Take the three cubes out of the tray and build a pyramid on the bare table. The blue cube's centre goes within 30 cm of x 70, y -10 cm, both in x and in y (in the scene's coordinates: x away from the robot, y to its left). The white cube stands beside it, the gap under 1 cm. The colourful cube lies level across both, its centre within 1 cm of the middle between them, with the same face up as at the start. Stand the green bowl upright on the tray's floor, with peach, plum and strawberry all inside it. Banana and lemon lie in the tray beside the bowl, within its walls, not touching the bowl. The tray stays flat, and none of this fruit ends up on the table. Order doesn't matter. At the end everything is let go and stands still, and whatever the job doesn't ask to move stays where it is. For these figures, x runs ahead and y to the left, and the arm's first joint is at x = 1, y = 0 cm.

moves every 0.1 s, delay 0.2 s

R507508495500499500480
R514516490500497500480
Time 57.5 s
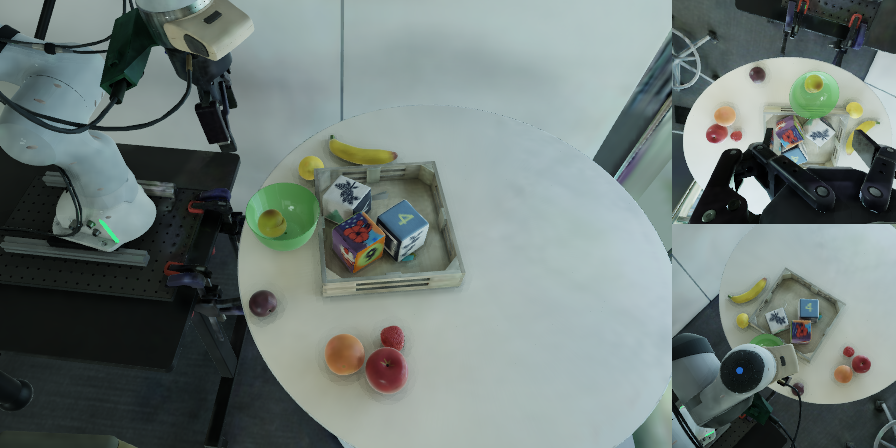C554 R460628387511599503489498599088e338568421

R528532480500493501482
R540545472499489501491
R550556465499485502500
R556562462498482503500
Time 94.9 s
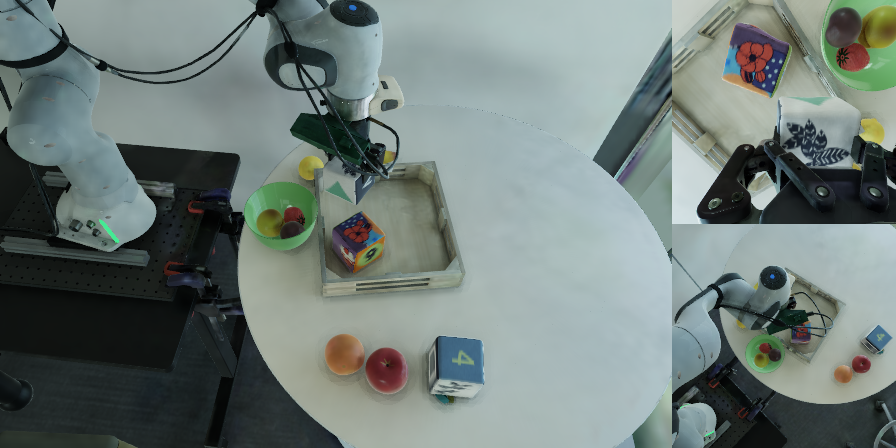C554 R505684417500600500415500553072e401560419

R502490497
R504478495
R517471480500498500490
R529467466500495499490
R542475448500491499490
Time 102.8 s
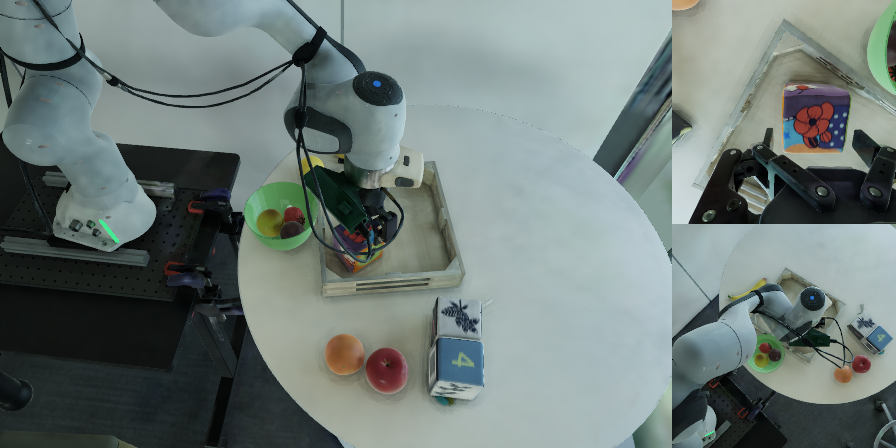C554 R512696391499600501441499581089e416566415

R493500501
R497501500
hold
R502502499
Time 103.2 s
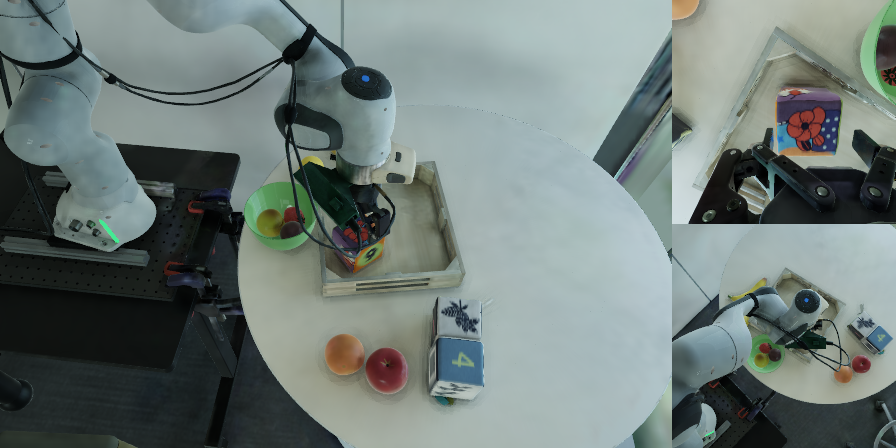C554 R510695391500600500442500581089e413565416

R503501499
R503501499
R503501499
R503501499
R503501499
R503501499
R503501499
R503510499
R504518499500500499500
R504525499
R503529500
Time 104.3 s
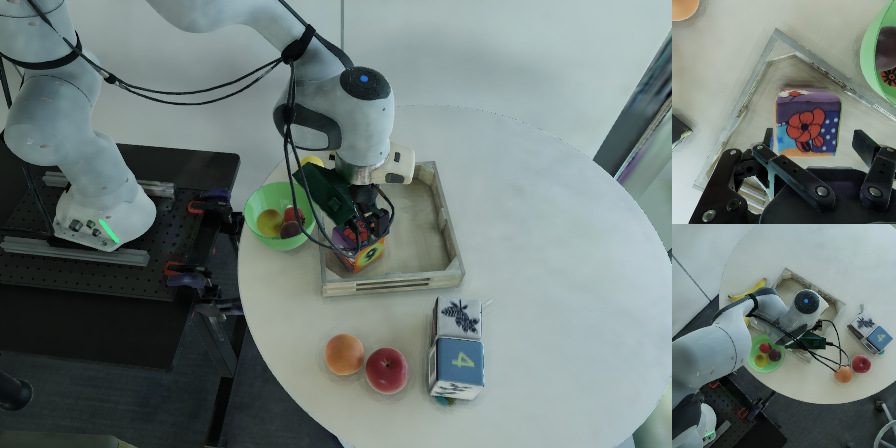C554 R510696391500600499442501581089e413565416

R501528502
R501526503
R501517504502500500460
R501509505502500499460
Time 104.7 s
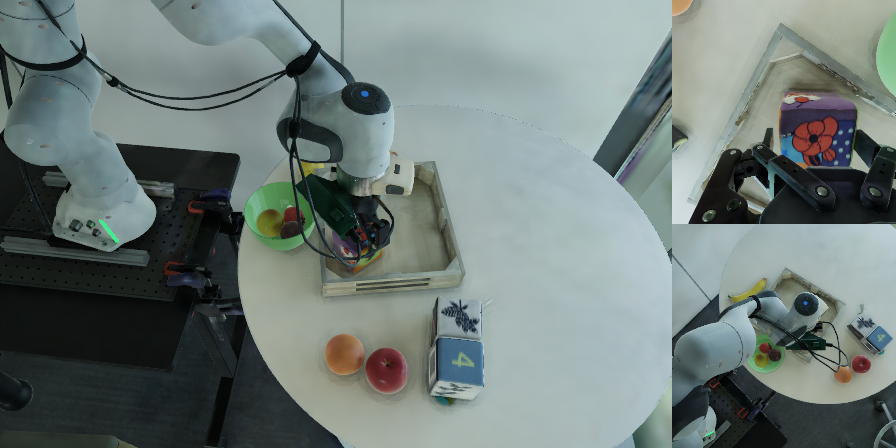C554 R510703390500600498442502581089e418567416

R501503504503500499460
R501500504503500499460
R500490504503500499460
R500479504503499499460
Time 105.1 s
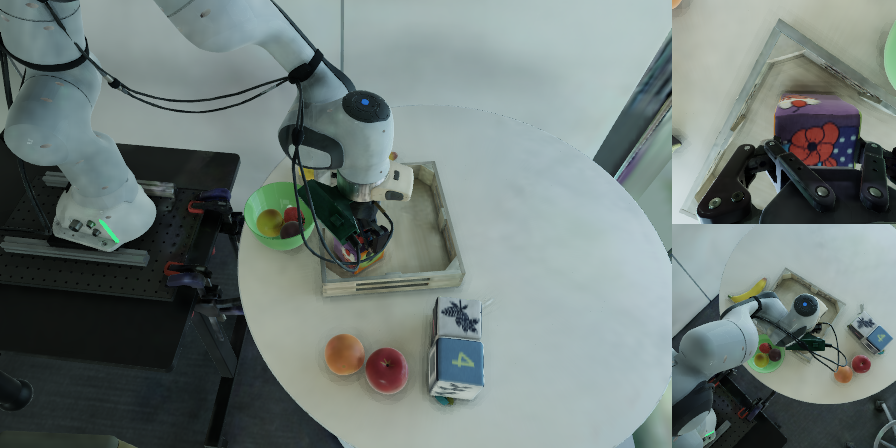C554 R510706390500600497442502582071e420569416

R499462504502499500460
R496448504
R493448504502499502490
R491453502
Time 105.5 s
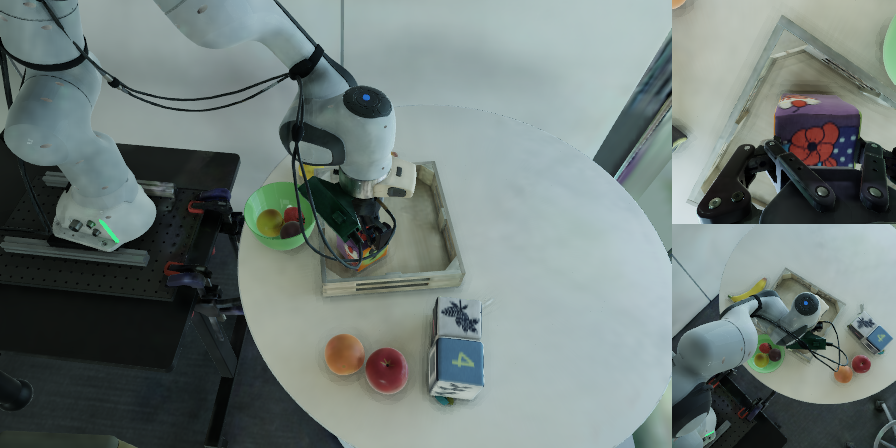C554 R512702390501600498442502582071e418568416

R489469501
R489483500
R490492500
R490496499
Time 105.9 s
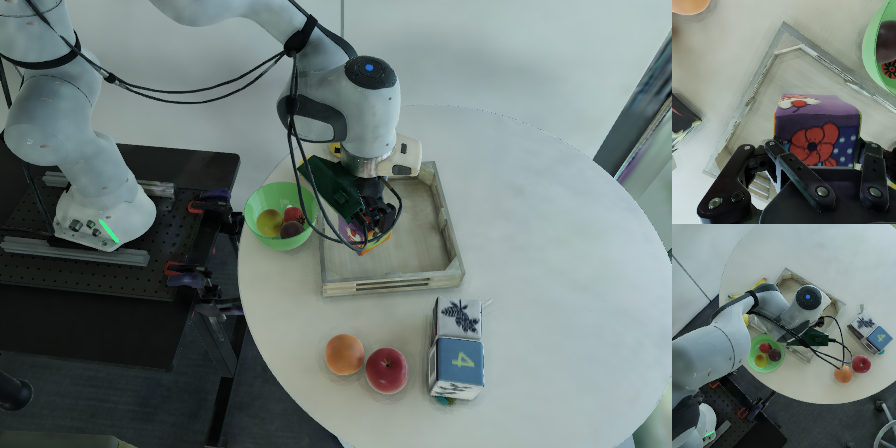C554 R512690391502600500441502581071e412564416

R491497499
R492496499
R495496500
R496496500
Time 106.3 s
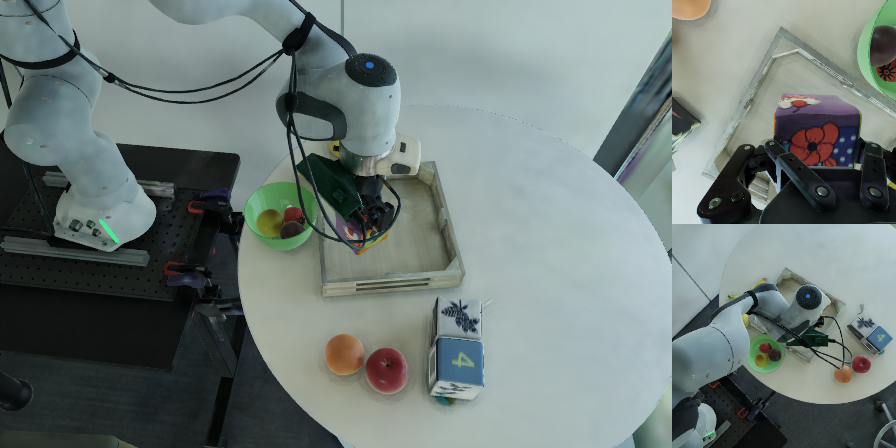C554 R511690391500600499442501581071e411564416

R498498501
hold
hold
R499502500
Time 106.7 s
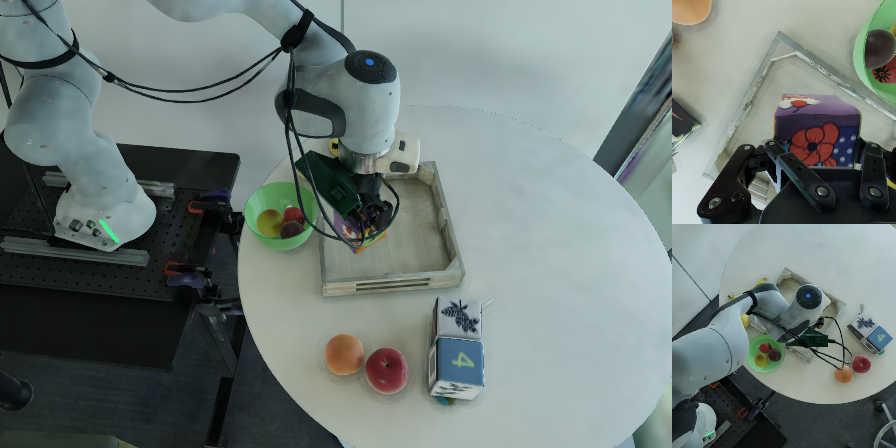C554 R510689391500600499442500581071e410564415

hold
hold
hold
hold
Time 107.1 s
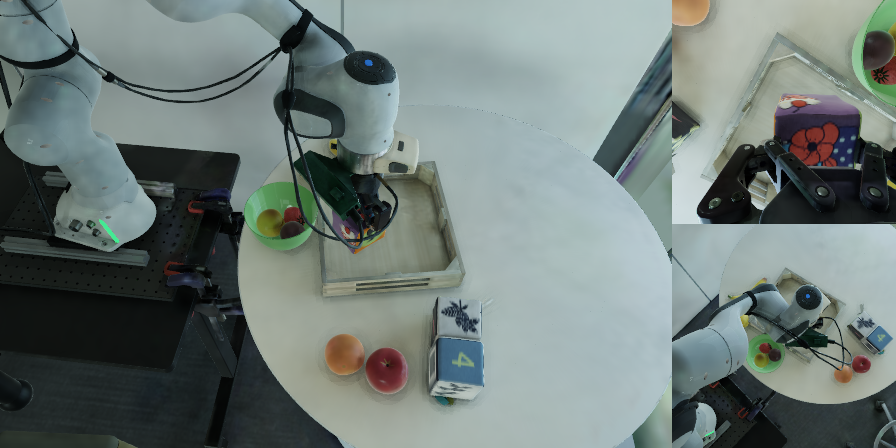C554 R510689391499600500442500581071e410564415

R508495491500498499490
R515490483500496499490
R530485464500488499490
R543482448500481500490
R555484435501472501490
R564489429501466502490
R570495428502462502490
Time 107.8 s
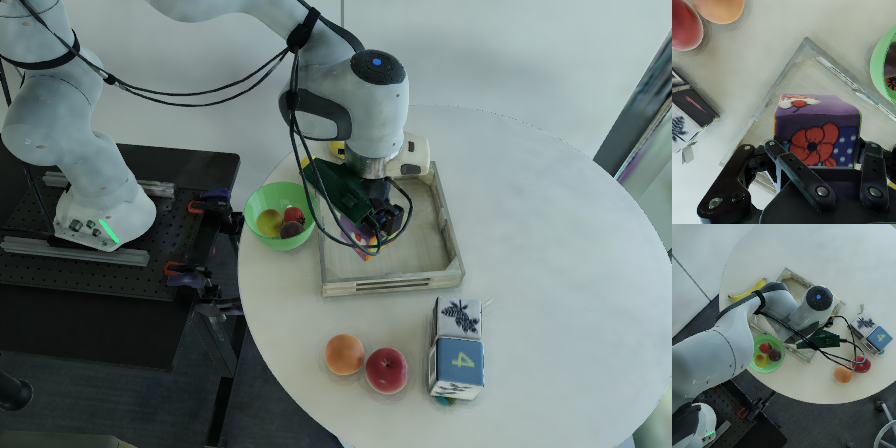C554 R515683382501600498434502575071e412565413

R573499430502460502490
R575505433502461502490
R577508434503462502490
R572517441503469501490
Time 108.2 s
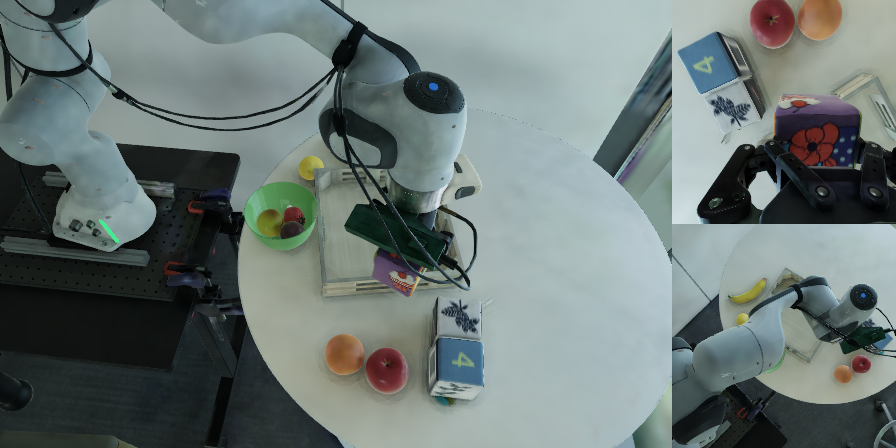C554 R529677359501600497412502548071e425573406

R568524447504475501490
R557530462504483500490
R548533475504489499490
R537529489503493498490
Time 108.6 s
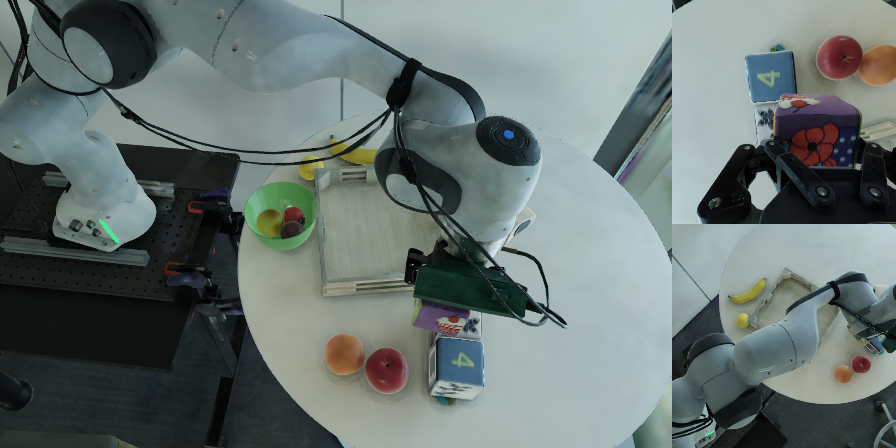C554 R543678340498600497403499522071e439590396

R526526501504495498490
R518519506504496498490
R513512508504496498490
R511508508504496498490
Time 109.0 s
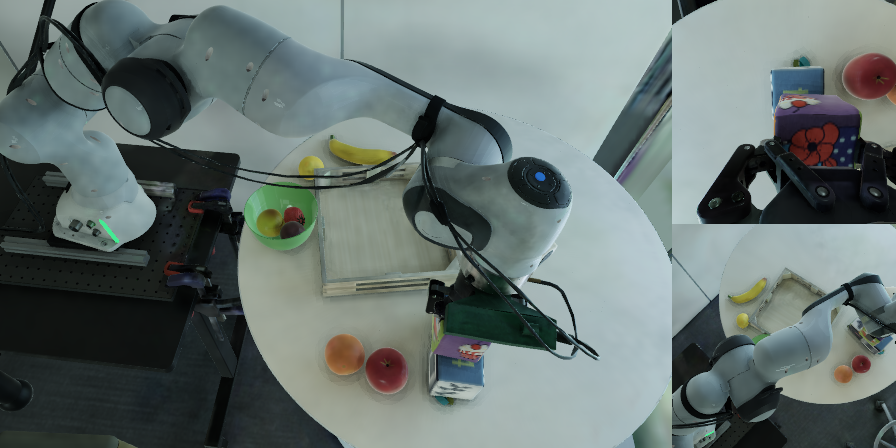C554 R550685334498600496402499518071e446603391

R510507507504496498490
R509508508504496498490
R509508508504497499490
R507508506503497499490
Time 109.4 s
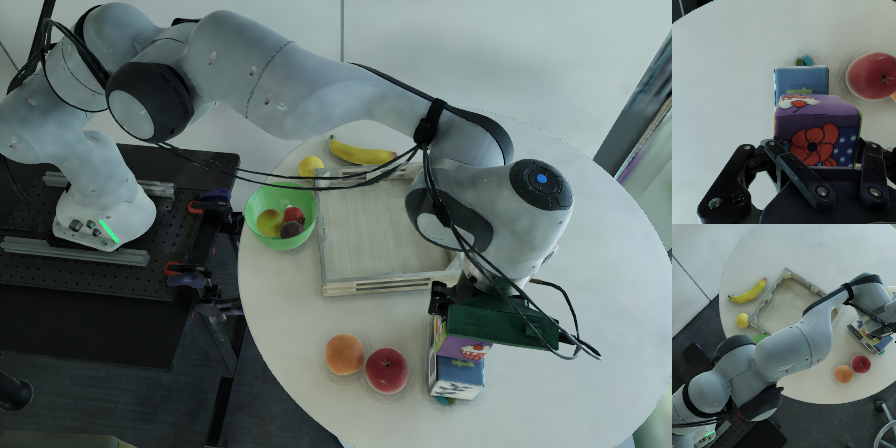C554 R551686334499600497401499517071e447605390

R506506503
R503504501
R501502501
hold
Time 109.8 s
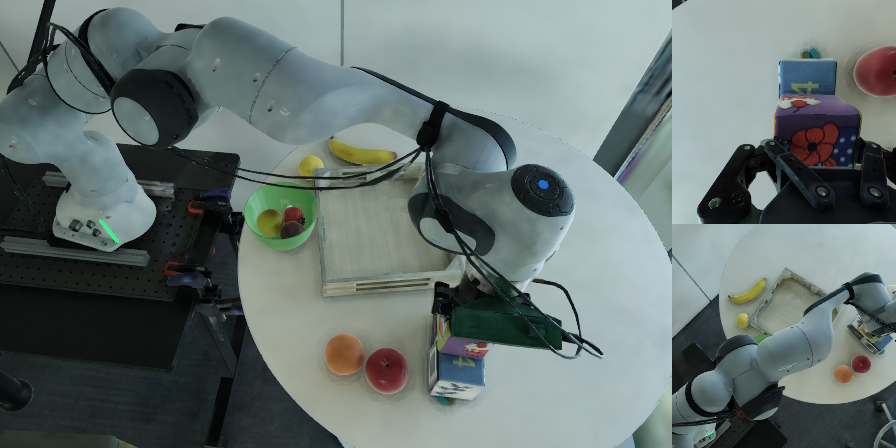C554 R553688335500600499401500514071e447607390

hold
hold
hold
R499500500500501500518
R499500500500501500518
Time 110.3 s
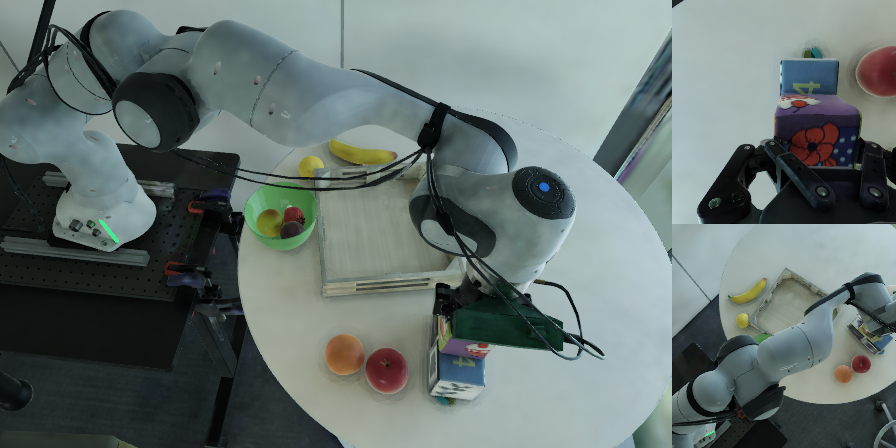C554 R554688335500600500401500514071e448608390

R499500500500501500518
R499500500500501500513
R499488500
R499476500
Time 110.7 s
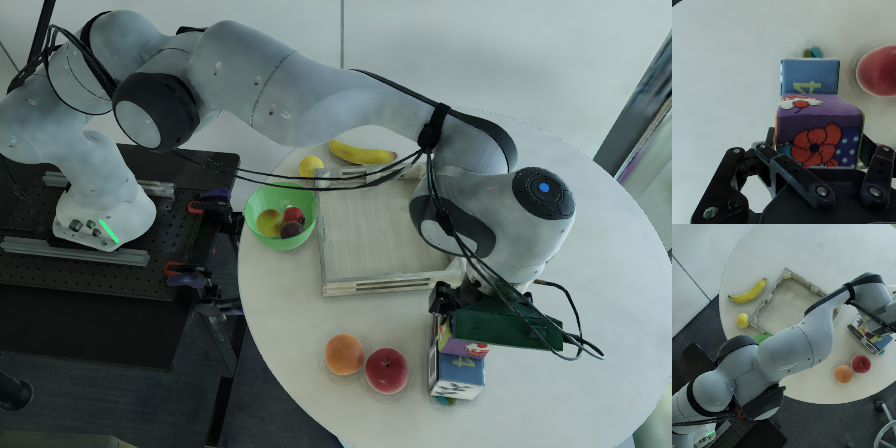C554 R554688336500600500401500514087e448608390

R498458501
R497444502
R485445512500504500460
R474452522500506499460
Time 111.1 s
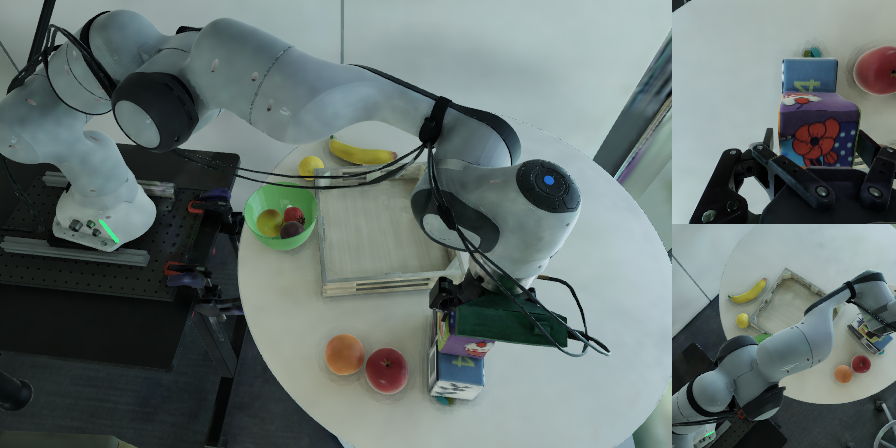C554 R554683336500600500401500514089e447606390

R459472536500510500460
R458487537499510500460
R445500549499512499467
R432508556498516499476
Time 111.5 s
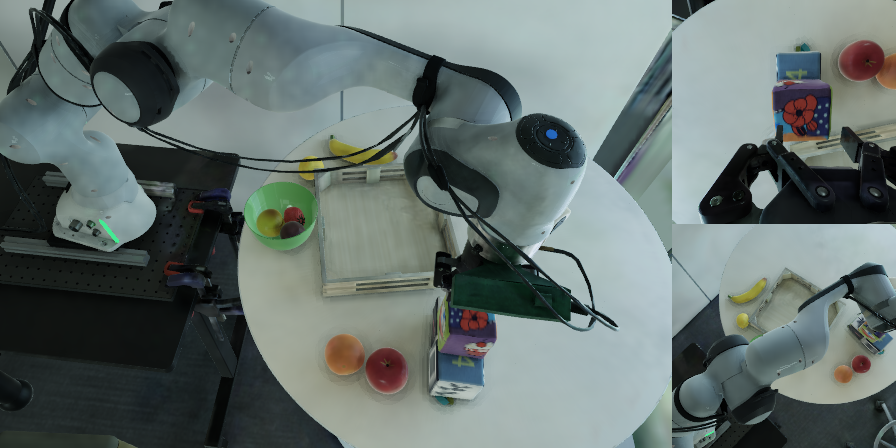C554 R551671340502600501402502518063e442596393

R420512562497520498485
R407516568497523498495
R395525572498525500500
R385537574499526502500
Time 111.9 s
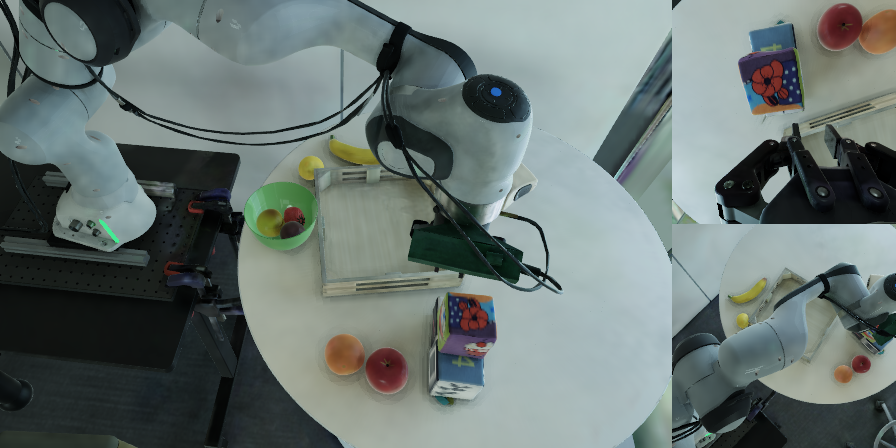C554 R543668354507600499406507533034e431579402

R381545574499527502500
R386543572497527501500
R397530569496527497500
R408516568495526495500
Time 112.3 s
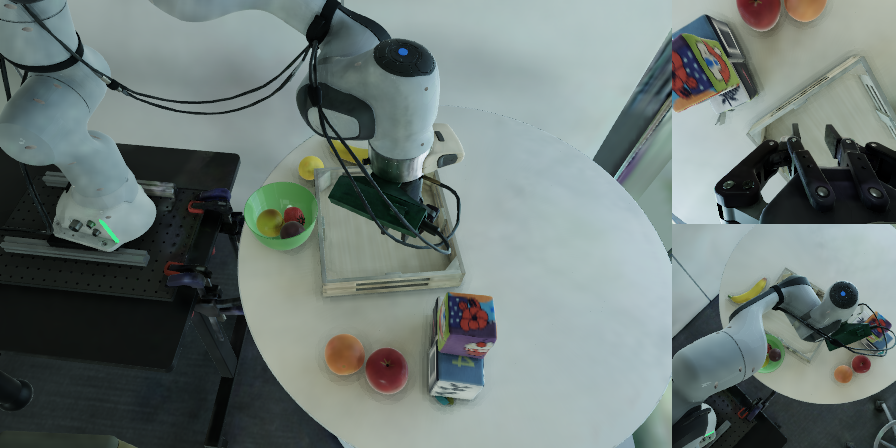C554 R521675374506600497417507556034e411565411

R415509567495525493500
R418507566495524493500
R420508565495523493500
R422509562495521494500
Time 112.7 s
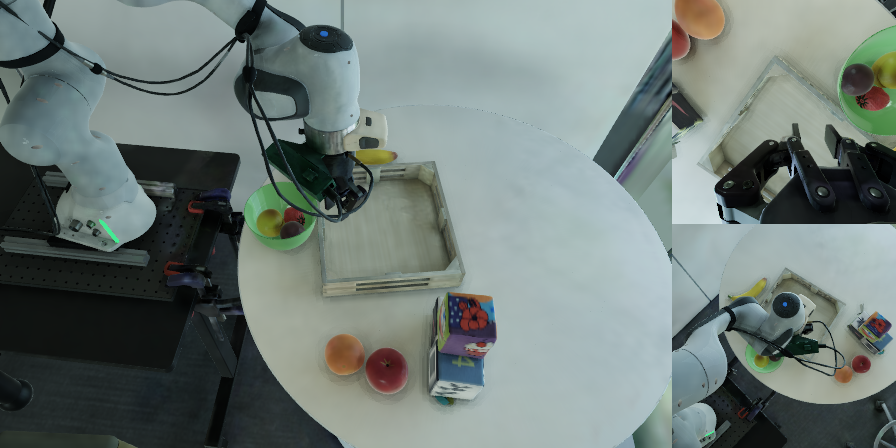C554 R497683394504600491435509575034e393559416

R424510560495519494500
R433513551496515494500
R442517542496512494500
R459519525497508494500
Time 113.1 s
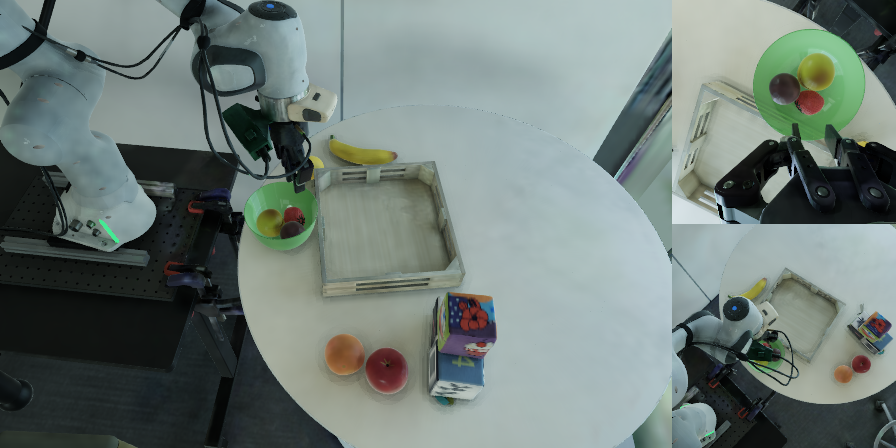C554 R476687414503599487452513587034e375557421

R473521513498505495500
R485515504499502496500
R492509501499501496500
R497504499499500497500
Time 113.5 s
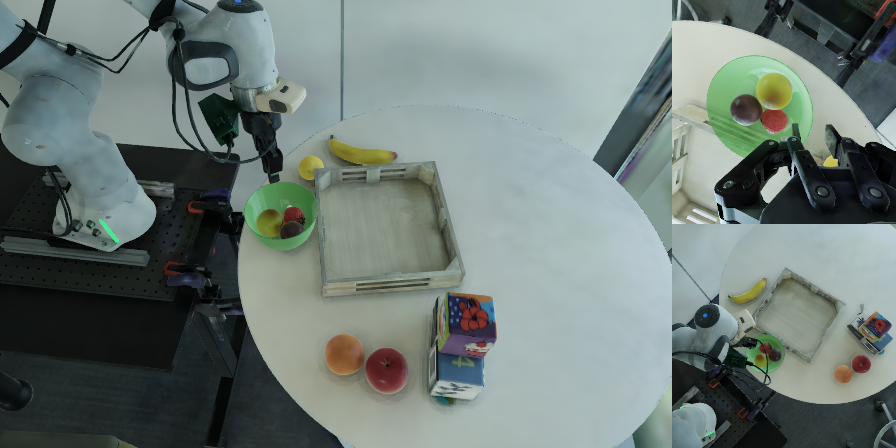C554 R465692423504599484460516590034e367558423

R498501499499500497500
R498501499499500497500
R498501499499500497500
R498501499
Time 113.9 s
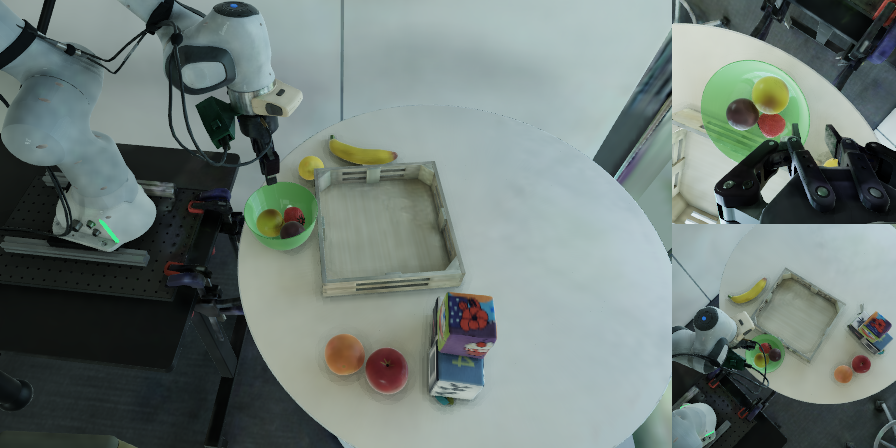C554 R464694423505599484460517590034e367558423

R498500499
R498499500
R499498500
R499498500
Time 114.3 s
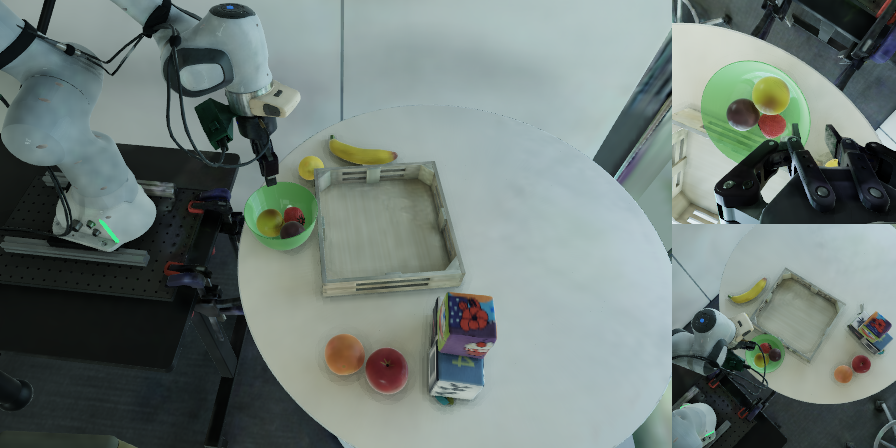C554 R463694423507598483461518590034e366558423

hold
hold
hold
hold
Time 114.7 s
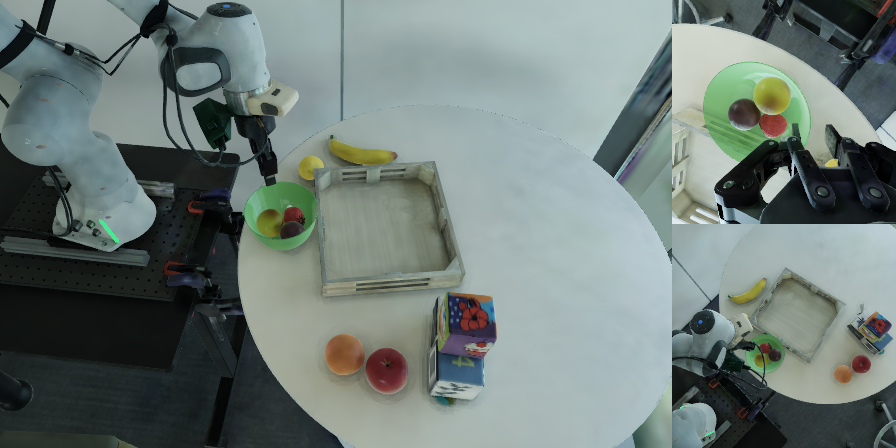C554 R463694423508598483461519590034e365558423

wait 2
R500510499
R499519498
R500526497
R502531495
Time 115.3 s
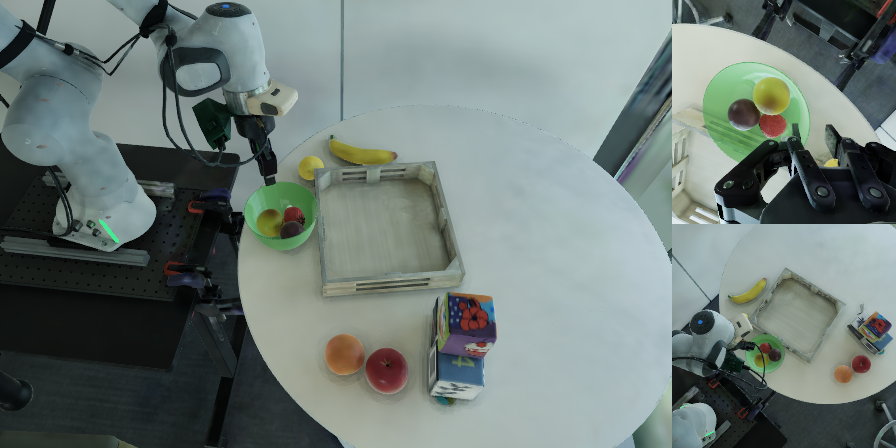C554 R463694423508598483461519590034e366558423

R504530494
R505527495
R505519497500500501466
R505513499500500501466
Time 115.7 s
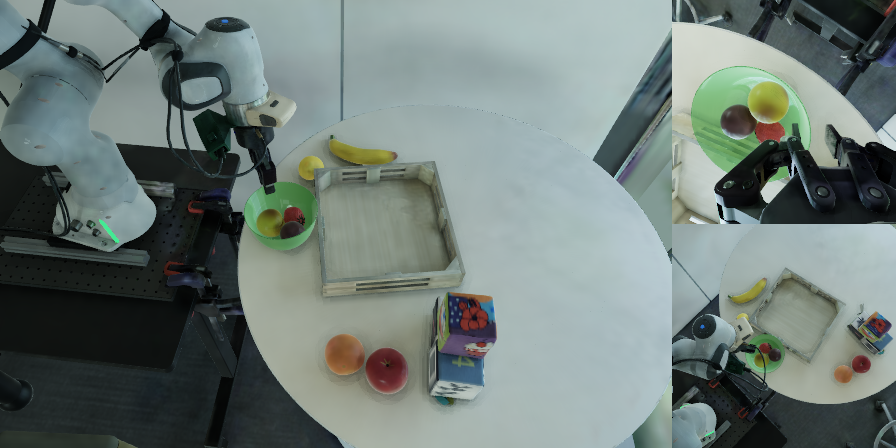C554 R462701422508598483461519590034e372557423

R505507500500500501468
R506504500500500501477
R506502499500500500487
R506503499500500500495
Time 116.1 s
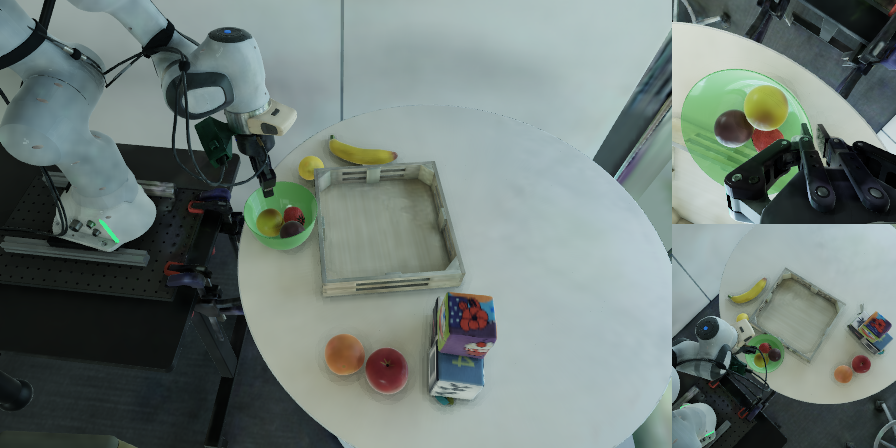C554 R462704421507598483460518590009e377557423

R504495499
R503487500
R502475500
R501464500
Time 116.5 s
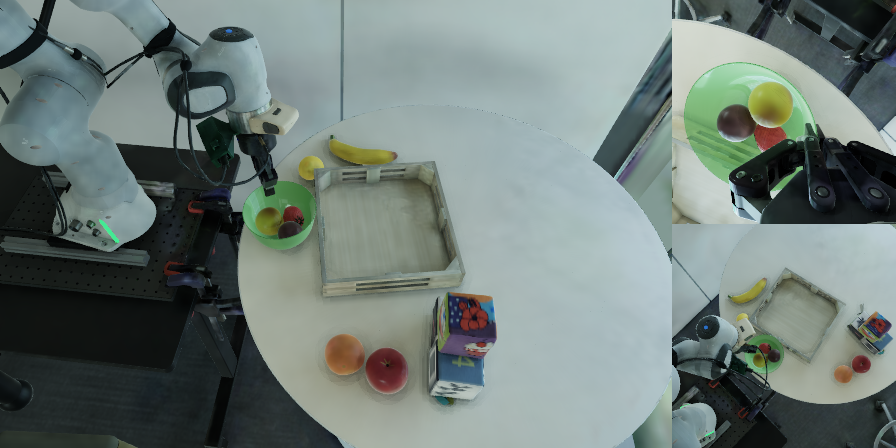C554 R463704421508598483461519590004e376557423

R500460500
R498461501
R495471502
R494481502
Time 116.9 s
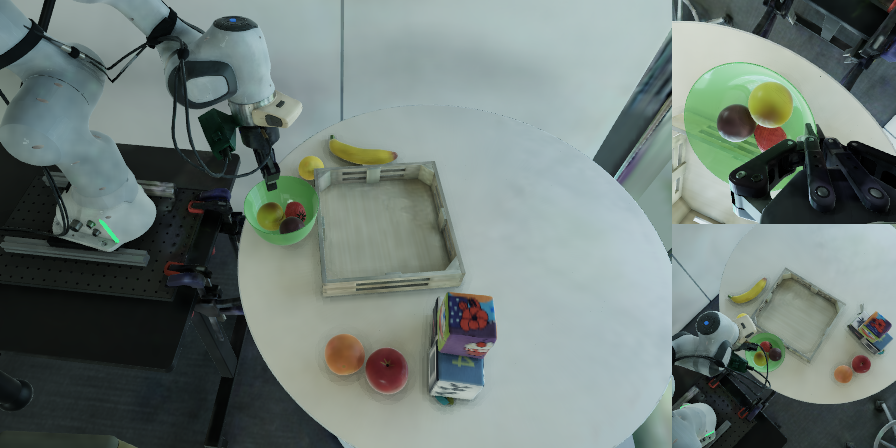C554 R465698421507598482462519590004e372557423

R494488503
R493492503
R493494503
R493494503
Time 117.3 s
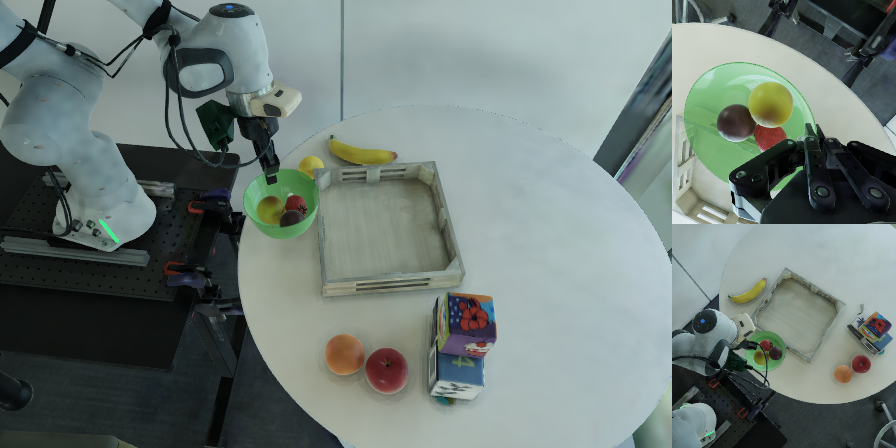C554 R465693421508598482462520590004e366558423

R495494502
R496494501
R497496500
R498499500
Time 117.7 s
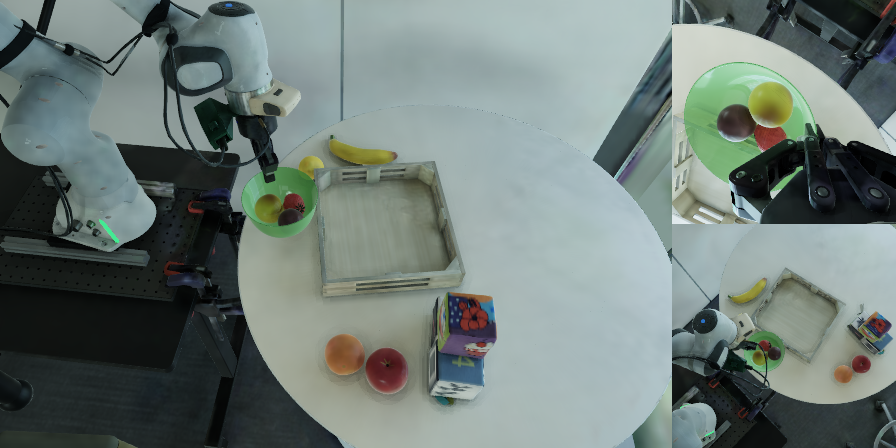C554 R464692421507598483461518590004e365558423

hold
hold
hold
hold
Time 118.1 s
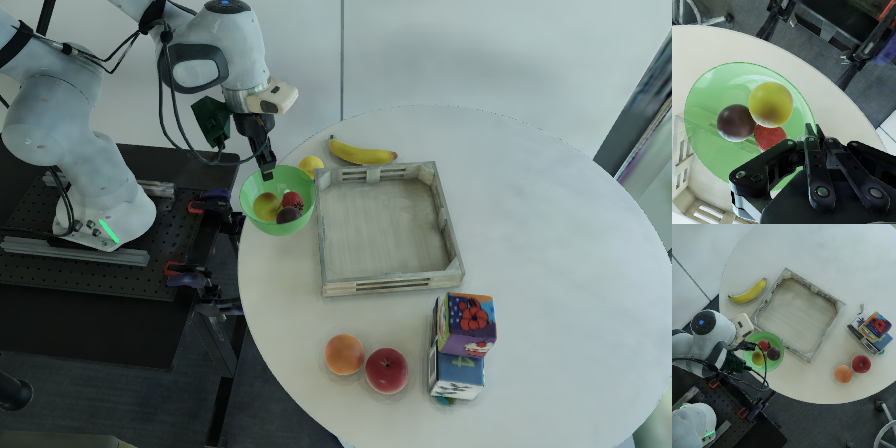C554 R463691421508598483460518590004e362559422

R502501500
R502501500
R502501500
R502501500
R502501500
R503490502
R504478503
R519467502
R532459501
R554467495
R569480490
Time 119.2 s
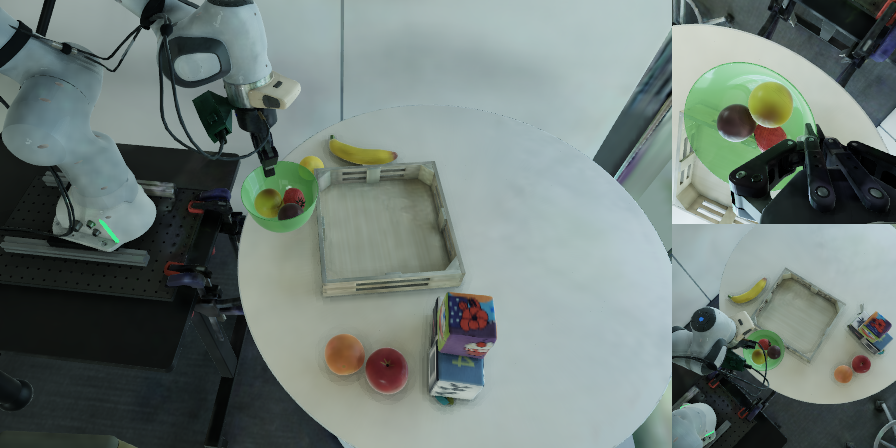C554 R466687422508598483461518590004e362559422

R582499484
R590516478499500504497
R597527474498500505497
R602534474498500504497
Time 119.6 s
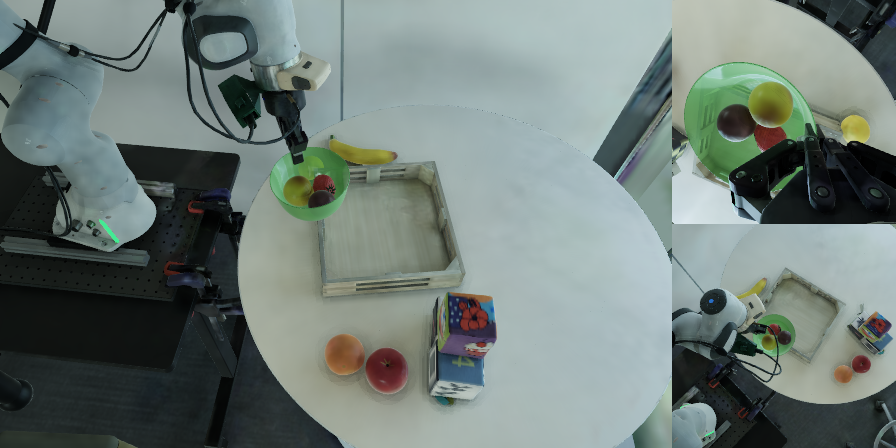C554 R483678420511598484461519590004e372558422

R602538475
R601540476
R588541479
R576541482
